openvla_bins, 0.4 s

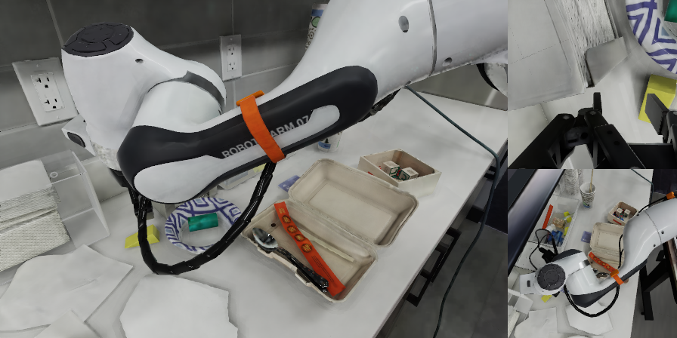R -215 70 561, -16 59 79, 36 78 -51, 47. Camera 431, 1 -84 -54

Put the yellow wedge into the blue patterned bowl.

134 139 115 101 129 126 136
